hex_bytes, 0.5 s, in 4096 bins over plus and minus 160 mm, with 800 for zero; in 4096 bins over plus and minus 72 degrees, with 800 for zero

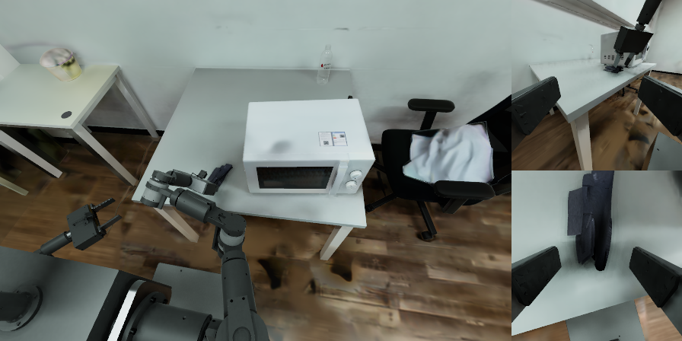R -277 837 487, 19 90 39, 90 0 -43, 75. L -647 812 380, 81 0 59, 59 0 -81, 86. Base. Camera 1642, -7 83 55, 100 9 0

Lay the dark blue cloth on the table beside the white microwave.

6A783045A7EE859842000800800800800800800000800800800
